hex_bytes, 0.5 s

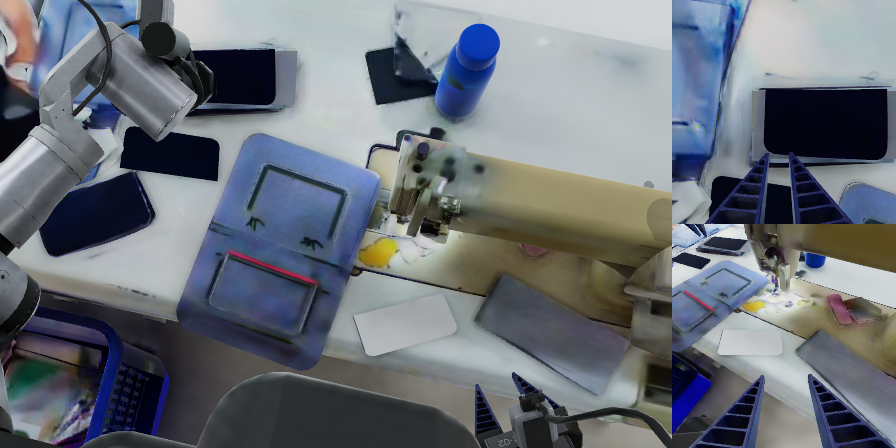R 195 1023 28, -25 56 79, 95 0 30, 45. L -215 1080 432, -1 92 39, 100 -1 3, 22. Camera 1134, 0 98 22, 100 0 0

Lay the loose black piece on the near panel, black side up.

80080080080080080091B4FD97E69B7ED6DF72CC78
